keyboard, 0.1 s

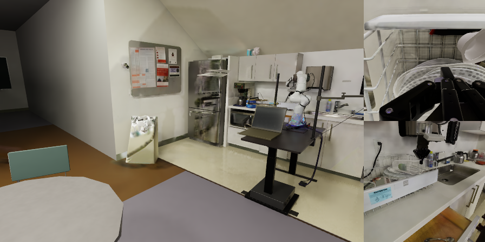R 1810 399 3298, 6 100 7, -72 -1 69, 0. Camera 587, 0 23 97, 100 0 0

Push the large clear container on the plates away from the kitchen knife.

> d7 f1 w7 i2 l2 x1
